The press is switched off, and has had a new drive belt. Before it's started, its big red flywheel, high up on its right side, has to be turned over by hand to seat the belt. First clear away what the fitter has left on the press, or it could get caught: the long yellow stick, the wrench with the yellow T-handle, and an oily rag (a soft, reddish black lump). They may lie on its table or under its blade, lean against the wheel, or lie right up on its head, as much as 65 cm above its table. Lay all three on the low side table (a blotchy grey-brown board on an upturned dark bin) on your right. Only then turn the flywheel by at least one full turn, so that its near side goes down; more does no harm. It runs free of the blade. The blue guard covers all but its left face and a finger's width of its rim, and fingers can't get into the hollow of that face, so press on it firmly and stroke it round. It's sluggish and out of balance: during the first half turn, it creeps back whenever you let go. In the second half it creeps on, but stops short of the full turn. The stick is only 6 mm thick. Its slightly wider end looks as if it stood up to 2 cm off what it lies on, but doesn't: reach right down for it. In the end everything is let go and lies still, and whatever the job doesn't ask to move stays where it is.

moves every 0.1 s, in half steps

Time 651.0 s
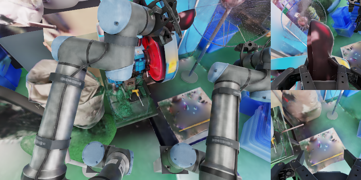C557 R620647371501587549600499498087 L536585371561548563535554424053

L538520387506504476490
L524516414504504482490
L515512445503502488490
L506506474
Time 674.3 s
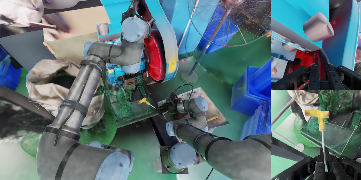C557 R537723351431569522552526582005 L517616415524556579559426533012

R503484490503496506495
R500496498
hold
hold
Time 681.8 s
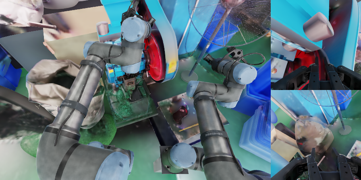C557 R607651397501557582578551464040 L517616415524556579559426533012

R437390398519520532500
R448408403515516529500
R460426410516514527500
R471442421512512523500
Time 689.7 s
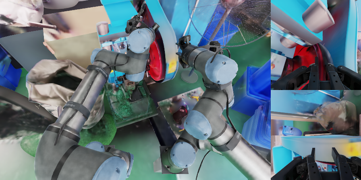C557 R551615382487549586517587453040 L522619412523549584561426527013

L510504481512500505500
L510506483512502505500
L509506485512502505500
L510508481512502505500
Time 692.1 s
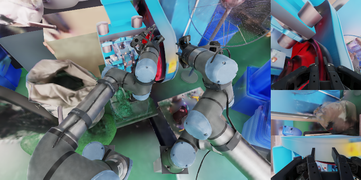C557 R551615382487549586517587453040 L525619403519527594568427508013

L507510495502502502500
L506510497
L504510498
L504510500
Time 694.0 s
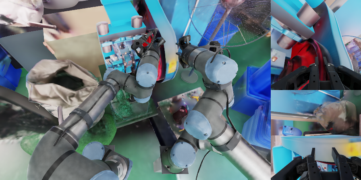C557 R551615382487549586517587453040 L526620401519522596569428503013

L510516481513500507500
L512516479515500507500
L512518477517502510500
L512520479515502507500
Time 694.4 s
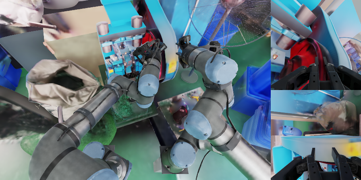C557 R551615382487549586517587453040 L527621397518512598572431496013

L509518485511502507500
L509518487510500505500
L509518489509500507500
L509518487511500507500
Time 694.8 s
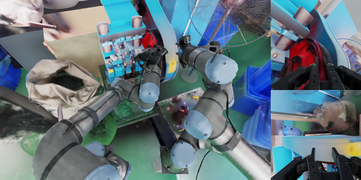C557 R551615382487549586517587453040 L528622394518505598574434490013

L507516491508500505500
L507516491506500505500
L507518493506500505500
L507518491506500505500
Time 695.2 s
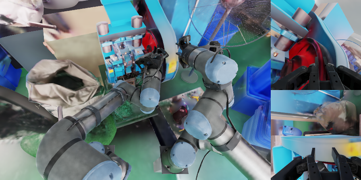C557 R551615382487549586517587453040 L529623392517499598575436486013

L507516493506500505500
L507516495504500504500
L505516494504500504500
L505516494504502504500
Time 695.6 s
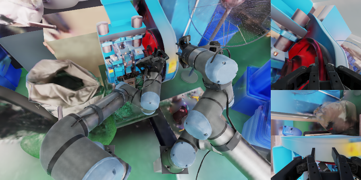C557 R551615382487549586517587453040 L530624391517495598576437483013

L504516496
L504514498504500504500
L504514498
L504514498504500504500
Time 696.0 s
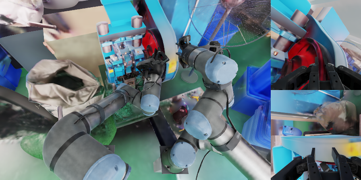C557 R551615382487549586517587453040 L530625390518492598577439481013

L504514498
L504514498502500502500
L504514498
L504514498502500502500
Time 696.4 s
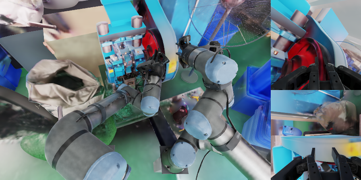C557 R551615382487549586517587453040 L530625389518490598577440480013

L504514498
L504514498502500504500
L504514498502500504500
L504514498
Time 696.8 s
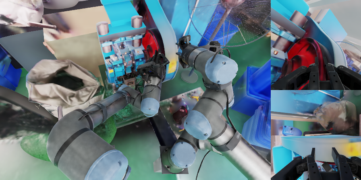C557 R551615382487549586517587453040 L530626388518488598578441478013

L504514500502500504500
L504512502
L502512502
L502512502
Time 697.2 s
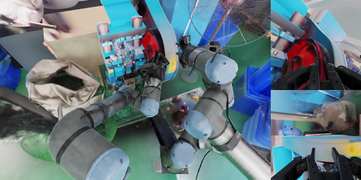C557 R551615382487549586517587453040 L531626388518487597578442478013

L504512502
L502510502
L502510502
L502510504
L502510504
L502510504
L502510504
L502510504
L502510504
L502510504
L504512500
L504512498502500502500
L507516495506500505500
L507518493510500505500
L507522489511500507500
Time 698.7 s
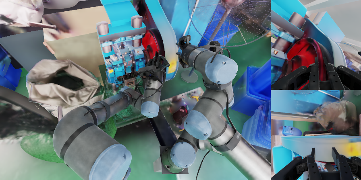C557 R551615382487549586517587453040 L531627386518482597579445475013

L509524487513500507500
L509526485513500509500
L509526487515500507500
L509526487515500507500
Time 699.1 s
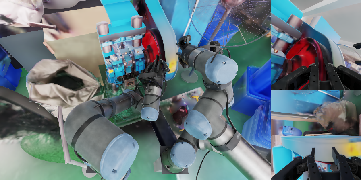C557 R551615382487549586517587453040 L532630383519472594581451469013

L507526489515500507500
L507520493507500507500
L507520495507500507500
L504518496508500505500
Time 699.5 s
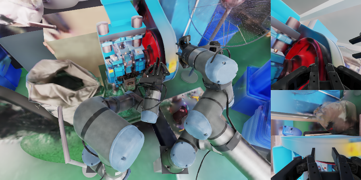C557 R551615382487549586517587453040 L533632381520466592583456466013

L505520494510500505500
L505520494508500505500
L504518496507500507500
L504518496507500507500
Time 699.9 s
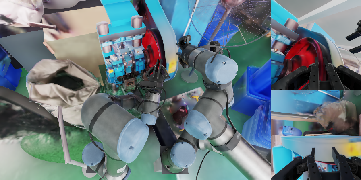C557 R551615382487549586517587453040 L533634380521460589584460463013

L504516498506500505500
L504516498506500503500
L504514500504500502500
L504514500504500504500
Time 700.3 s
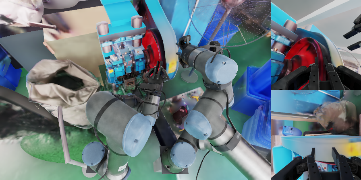C557 R551615382487549586517587453040 L534636379521457588584463461013

L504512500504500504500
L504512500
L502512500502500502500
L502512502502500502500
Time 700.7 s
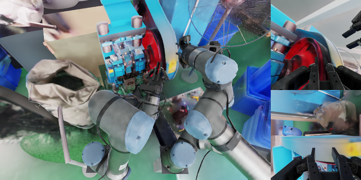C557 R551615382487549586517587453040 L534637378522455586585465460013

L502512502504500504500
L502512502
L502512502502498504500
L502512502502498502500
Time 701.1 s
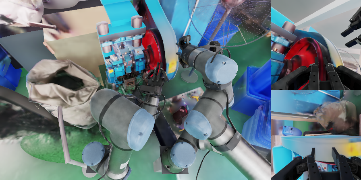C557 R551615382487549586517587453040 L534638378523452585585467459013

L502512502
L502512502502500502500
L502512502502500502500
L502510502
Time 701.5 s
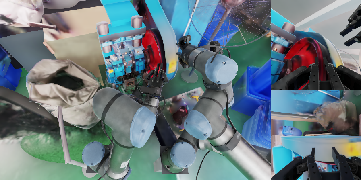C557 R551615382487549586517587453040 L534638377523451584585468458013

L502510504502500502500
L502508504
L502508504
L502506504
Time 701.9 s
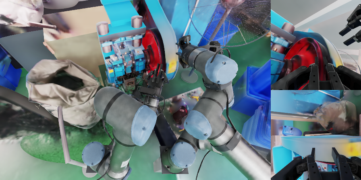C557 R551615382487549586517587453040 L534639377523449583585469458013

L502506504
L502506504
L502506504
L502506504
L502506504
L502506504
L502506504
L502506504
L502506504
L502506504
L502506504
R488500497500500500460 L502508502500498502500
R478500494500500500460 L502510502502498502500
R469502491500500500463 L502514500504498504500
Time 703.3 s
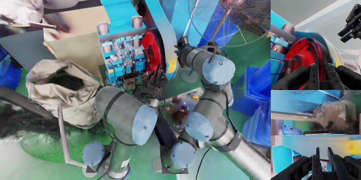C557 R549616381488549586517587453013 L534639377523448583586470458013

R471500491500500500479 L504516500506500505500
R471500491 L504520498507500507500
R471500491 L504522498507502509500
R471502491 L504524498507502511500
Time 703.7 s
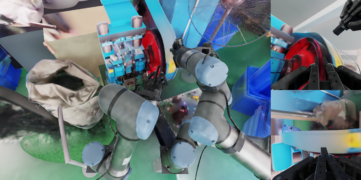C557 R543616380488549586517587453000 L535642376525445580586476456013

R471500491 L504524498505502510500
R470502493 L504526498507500511500
R470502493 L504526498507500511500
R470508497 L504526498507502511500
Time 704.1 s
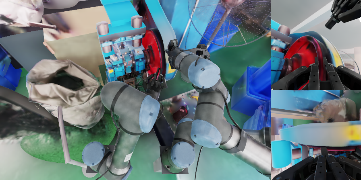C557 R538617378488549586517587453000 L535645375529442576587484454013

R472512500 L502526500505502510500
R475518506 L502526500507502511500
R479522510 L502526500507500511500
R487522515 L502526500507500509500
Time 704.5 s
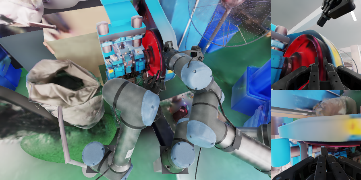C557 R534619379487549586516587453000 L536649374534440573588491452013

R492522517 L502524502505500508500
R495516514 L502518502505500507500
R497516512 L502516502505500507500
R497516510 L502518504503498506500
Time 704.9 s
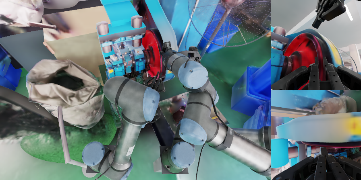C557 R533622382487549586516587453000 L536652374536439570588497452013

R497518512 L502518504503500506500
R497514510 L502518504503500508500
R497510510 L502518504505500508500
R499510508 L502518504505498508500
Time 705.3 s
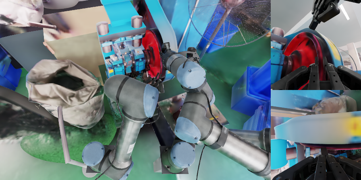C557 R533624383487549586516587453000 L536654374539438568588502452013

R497508506 L502514504
R500506502 L502512504
L502512504502500504500
L502514504
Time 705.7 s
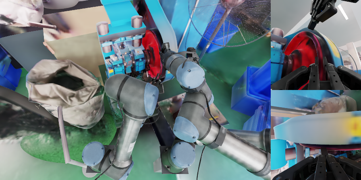C557 R533625384487549586517587453000 L536656374540437567588505453013

L502514504503500506500
L502512504
L502510504502500504500
L502510504502500504500
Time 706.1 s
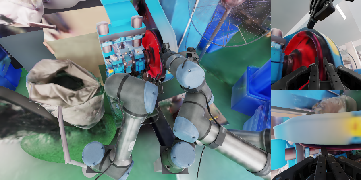C557 R533625384487549586517587453000 L536657374541437566588508453013

L502510504
L502510504
L502508504502500502500
L502510504
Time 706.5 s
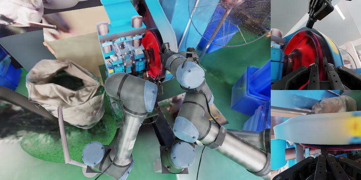C557 R533625384487549586517587453000 L536658374542436565588510453013

L502510504502500504500
L502510504
L502508504502500504500
L502508504
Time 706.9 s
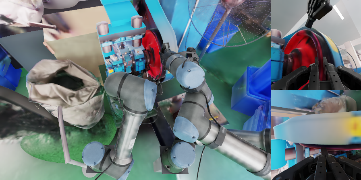C557 R533625384487549586517587453000 L536659374543436564588512453013

L502508504502500504500
L502510504
L502510504502500504500
L500508504
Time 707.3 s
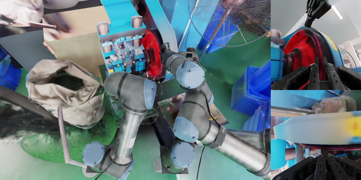C557 R533625384487549586517587453000 L536660374544436563587514453013

L502504504
L502504504
L502504504
L502504504
L502502504
L502502504
L502504504
L502504504
L502502504
L502502504
L502502504
L502504504
R500500502 L502504504
R500500504 L502502504
R499500506 L502502504
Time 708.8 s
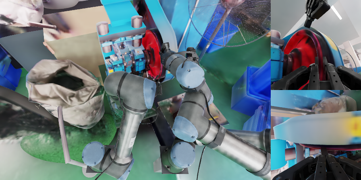C557 R533625384487549586517587453000 L536660374544435562587515453013

R499500506 L502502504
R500500504 L502504504
R500500500 L502502504
R498500500 L502502504
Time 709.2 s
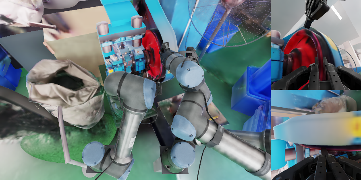C557 R533625385488549586517587453000 L536660374544435562587515453013

R498502500 L502502504
L502504504
L502504504
L502502504
R500502500 L502502504
L502502504
L502504504
L502502504
R500502500 L502502504
L502502504
L502504504
L502504504
L502502504
L502502504
L502502504
L502504504
L502504504
L502502504
L502502504
L502502504
L502502504
L502502504
L502502504
L502502504
L502502504
L502502504
R500502500 L502502504
L502502504
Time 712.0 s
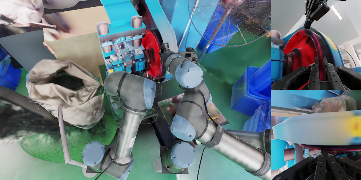C557 R533626385488549586517587453000 L536660374544435562587515453013

L502502504
R498500500 L502502504
R498502500 L502502504
L502502504
L502502504
L502502504
L502502504
L502502504
L502502504
L502502504
L502502504
L502502504
L502502504
L502502504
L502502504
L502502504
L502502504
L502502504
L502502504
R500502500 L502502504
L502502504
L502502504
R500500500 L502502504
R500502500 L502502504
L502502504
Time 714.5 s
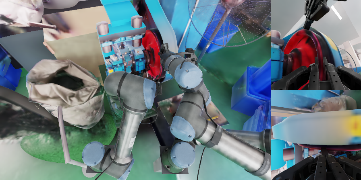C557 R532627385487549586517587453000 L536660374544435562587515453013

L502502504
L502504504
L502502504
L502502504
L502502504
L502502504
L502502504
L502502504
L502502504
L502502504
L502502504
L502502504
L502502504
L502502504
R500502502 L502502504
L502502504
R498502500 L502504504
R498504500 L502504504
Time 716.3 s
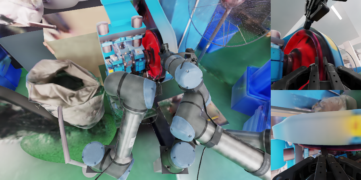C557 R532627385487549586516587453000 L536660374544435562587515453013

R498504500 L502504504
R498504500 L502502504
R498504500 L502502504
R498504500 L502504504
L502504504
L502504504
L502502504
R498504500 L502502504
L502504504
L502504504
R498504500 L502504504
R498504500 L502502504
L502502504
L502504504
L498500496496500500500
L497496490496500498500
L489488487493500493500
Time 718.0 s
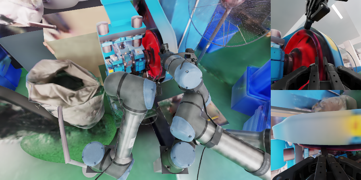C557 R532627385487549586516587453000 L535660373543436564587513453012

L485480491493500491500
L478476494491500491500
L480478494491500491500
L482478500491500489500
